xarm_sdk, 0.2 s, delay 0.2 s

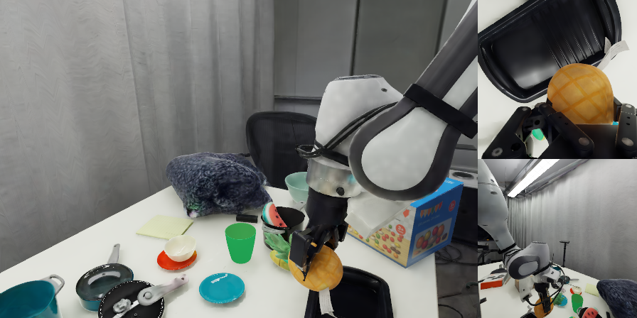R 495 -7 112, 11 3 -99, 30 95 6, 71. Camera 369 444 479, 51 -80 -32, -85 -53 -2
arm.set_servo_cartesian([495.4, -7.2, 111.8, 176.6, 5.4, 162.2])
arm.set_gripper_position(684)

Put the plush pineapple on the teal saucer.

arm.set_servo_cartesian([630.7, 28.4, 130.4, 172.0, -4.1, 147.3])
arm.set_gripper_position(294)
